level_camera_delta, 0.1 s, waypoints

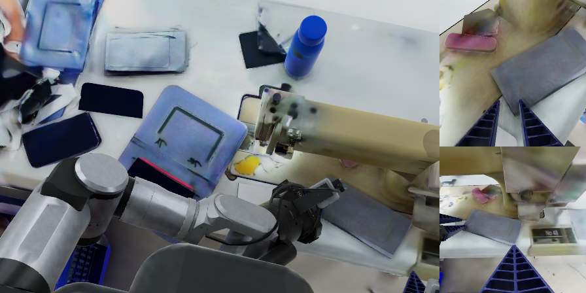R 339 983 -14, 16 64 75, 98 0 -22, 0. L 196 1114 132, 58 74 34, 50 0 -86, 31. Camera 1134, 0 98 22, 100 0 0

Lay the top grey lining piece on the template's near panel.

R500500500500499500500 L499501500500500500469
